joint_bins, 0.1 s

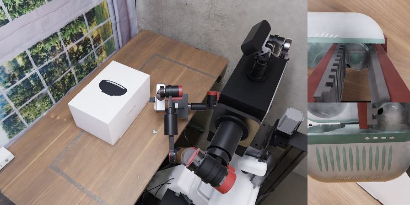R joints 87 -100 -104 -80 -64 -18 22, 418 -41 79, 86 51 0, 44 -75 50, 60. L joints -108 -115 143 -94 0 94 -88, 419 -37 116, 28 -43 -86, 44 -73 52, 14. Camera -28 759 1190, 34 -55 -76, -85 -52 0

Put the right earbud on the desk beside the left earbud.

128 128 128 128 128 128 128 70 128 128 128 128 128 128 128 23
